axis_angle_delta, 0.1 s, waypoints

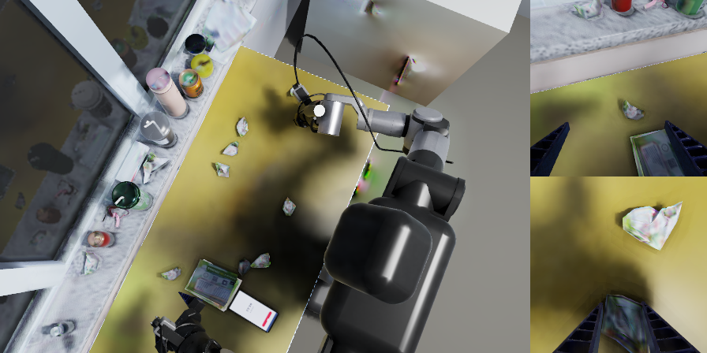R 326 -448 14, 38 -22 -90, -51 -86 0, 42. L 435 318 223, 77 -21 -61, -26 -97 1, 103. Camera 253 53 1429, 7 -16 -98, -91 -41 0

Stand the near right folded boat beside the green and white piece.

right position: 0.0 0.0 0.0; rotation: 0.70 0.45 -0.56 0.5; gripper: 3.4
